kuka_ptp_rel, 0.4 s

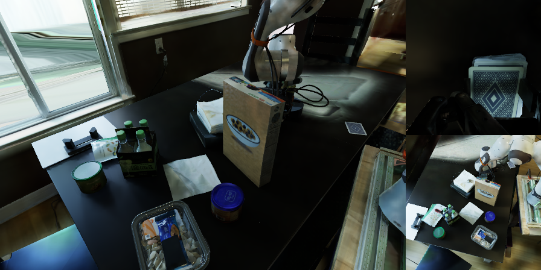R joints 2 42 -29 -124 44 153 21, 447 -281 26, -2 0 -100, 99 14 -2, 62. Camera 193 510 545, 50 -64 -59, -80 -60 -4

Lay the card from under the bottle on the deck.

PTP_REL {A1 0.41, A2 0.21, A3 -0.40, A4 0.11, A5 0.85, A6 -0.23, A7 -0.39}
